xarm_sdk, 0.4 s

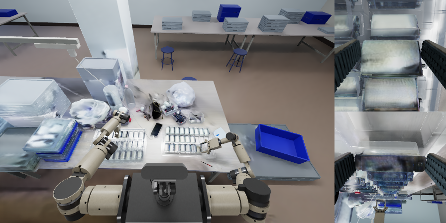R 451 -327 33, 5 69 -72, -100 4 -2, 75. L 568 442 69, 0 19 -98, 100 1 0, 68. Camera -104 0 1184, 65 -1 -76, 0 -100 2
right.set_servo_cartesian([450.8, -326.7, 32.9, -178.1, 44.0, -91.2])
right.set_gripper_position(841)
left.set_servo_cartesian([568.5, 441.7, 69.5, 179.9, -10.7, 90.7])
left.set_gripper_position(762)

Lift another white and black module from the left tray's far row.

right.set_servo_cartesian([449.0, -324.9, 70.0, -178.1, 44.0, -91.1])
right.set_gripper_position(850)
left.set_servo_cartesian([565.9, 431.8, 115.0, 179.9, -10.6, 90.7])
left.set_gripper_position(657)
